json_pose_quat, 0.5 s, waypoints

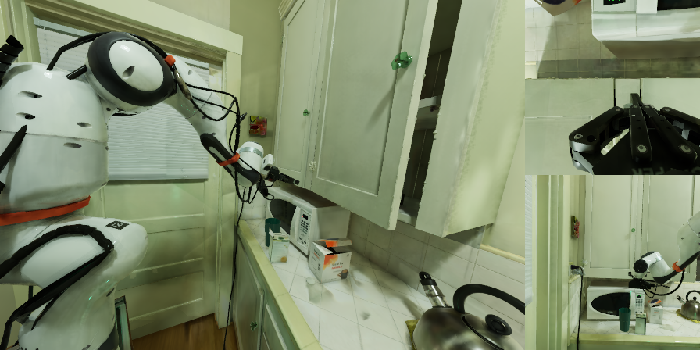R 709 -23 375, 82 -51 -27, 53 85 0, 0. Camera 59 -418 496, 71 69 -13, 70 -71 7
{"arm": {"position": [0.709, -0.023, 0.375], "rotation": [0.579, 0.222, 0.767, -0.165], "gripper": 0.000}}

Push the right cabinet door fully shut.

{"arm": {"position": [0.651, -0.084, 0.373], "rotation": [0.565, 0.245, 0.769, -0.175]}}
